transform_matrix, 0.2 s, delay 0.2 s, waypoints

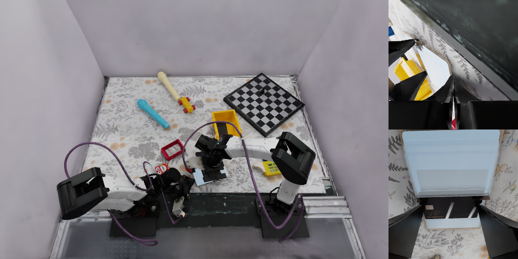R 165 -33 21, -5 24 -97, 96 27 2, 85. L 111 63 11, 11 -73 -67, -9 66 -74, 0. Camera -195 54 953, 53 0 -85, -1 -100 -1
right matrix: -0.267 0.962 -0.051 0.165 0.932 0.272 0.240 -0.033 0.245 0.017 -0.969 0.021; gripper: 0.085
left matrix: -0.990 -0.089 0.109 0.111 -0.140 0.664 -0.734 0.063 -0.007 -0.742 -0.670 0.011; gripper: 0.000

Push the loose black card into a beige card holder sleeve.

right matrix: -0.267 0.963 -0.047 0.167 0.931 0.270 0.244 -0.030 0.248 0.022 -0.969 0.022; gripper: 0.080
left matrix: -0.991 -0.092 0.102 0.110 -0.137 0.664 -0.735 0.065 0.001 -0.742 -0.670 0.009
